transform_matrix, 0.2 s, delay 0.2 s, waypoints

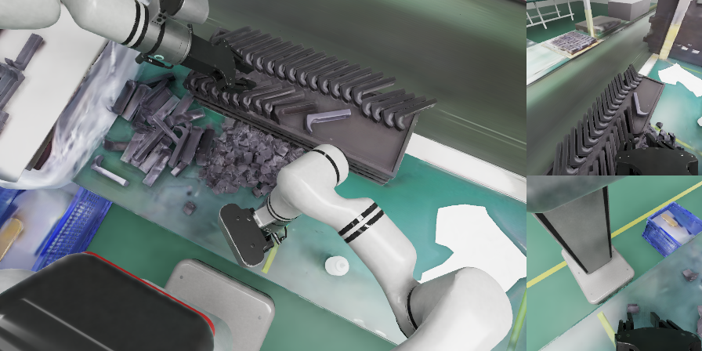R 220 -39 49, -28 19 -94, 55 83 1, 36. L 449 78 247, 38 -55 -74, -82 -57 0, 27. Camera 176 -93 763, 24 12 -96, 45 -89 0
right matrix: -0.784 0.552 -0.283 0.220 0.517 0.834 0.194 -0.039 0.343 0.006 -0.939 0.049; gripper: 0.036
left matrix: 0.426 -0.819 0.385 0.449 -0.611 -0.574 -0.546 0.078 0.668 -0.003 -0.744 0.247; gripper: 0.027

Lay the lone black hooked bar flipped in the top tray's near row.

right matrix: -0.788 0.545 -0.286 0.213 0.512 0.838 0.188 -0.043 0.342 0.002 -0.940 0.031
left matrix: 0.431 -0.815 0.387 0.449 -0.600 -0.579 -0.552 0.078 0.674 0.005 -0.739 0.247; gripper: 0.028
